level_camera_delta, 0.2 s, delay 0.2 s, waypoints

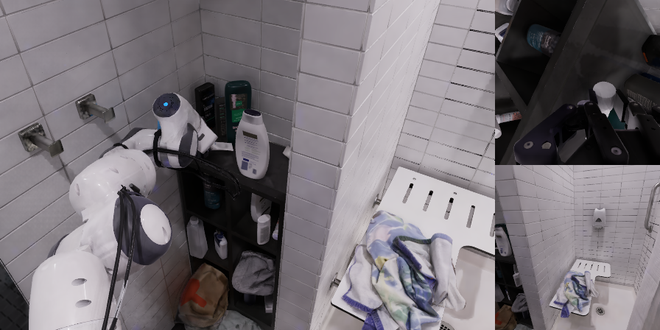R -129 746 1018, 19 78 59, -3 -60 80, 27. Camera 915, 0 63 78, 100 0 0

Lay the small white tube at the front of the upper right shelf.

R501503497500502500473
